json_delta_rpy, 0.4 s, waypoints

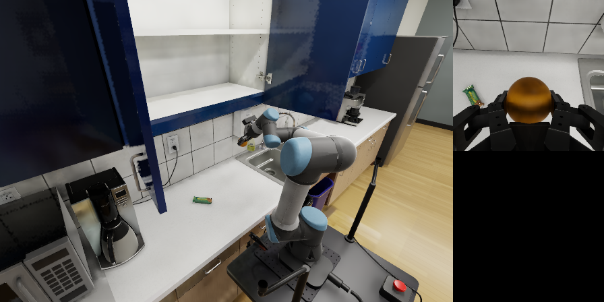R 546 -99 568, 63 4 -77, 6 -100 0, 50. Camera -254 724 1158, 66 -57 -50, -65 -76 0

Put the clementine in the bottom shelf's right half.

{"arm": {"position": {"x": -36.7, "y": 13.3, "z": 149.6}, "rotation": {"roll": 0.0, "pitch": -0.2, "yaw": 0.0}, "grip": 0.12}}
